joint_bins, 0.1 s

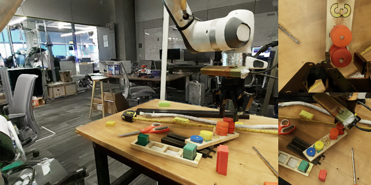R joints -3 38 -3 -89 1 122 3, 673 -69 73, -11 -1 -99, 16 99 -3, 42. Camera 63 -305 298, 63 74 -22, 76 -65 -3

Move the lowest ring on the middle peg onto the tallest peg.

129 126 127 126 128 130 130 195
